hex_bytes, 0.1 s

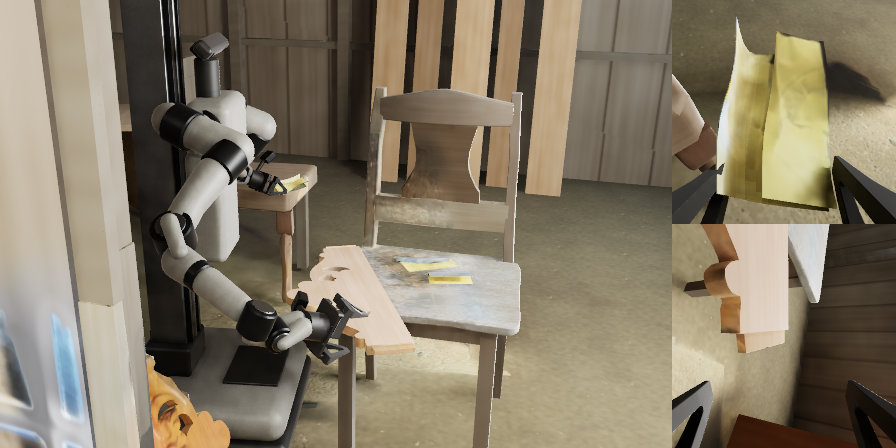R 36 748 1402, 75 40 53, 43 -90 7, 85. L -196 793 2523, 74 49 46, 56 -9 -82, 63. Camera 827, 0 34 94, 100 0 0

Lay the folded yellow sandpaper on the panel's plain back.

8008008008008008000C37FC8918117757FD838601
